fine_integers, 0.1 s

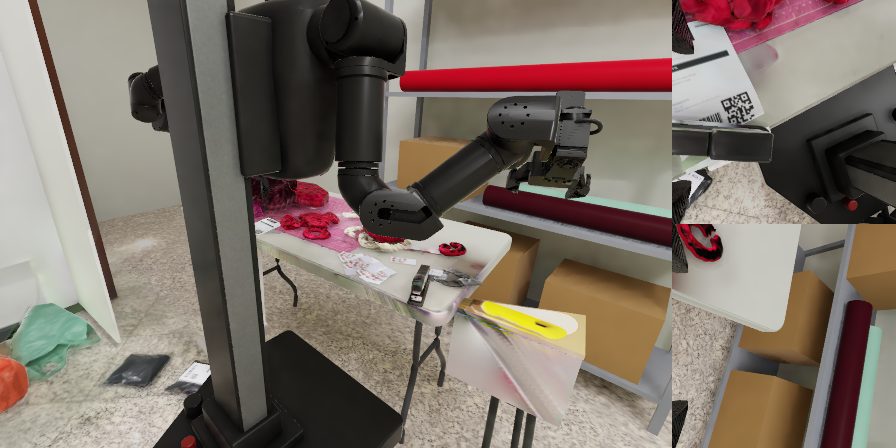R 374 -456 247, 76 28 -59, 35 -94 0, 92. L 102 384 81, -15 -39 -91, -93 36 0, 92. Camera -487 -668 468, 65 67 -36, 72 -70 0
37440,-45556,24713,-26210,-4775,-13397,9240,10159,38412,8114,15649,-22874,3433,9213

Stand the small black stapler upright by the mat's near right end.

37440,-45556,24713,-26210,-4775,-13397,9240,8215,39486,8012,15568,-22762,3496,9240
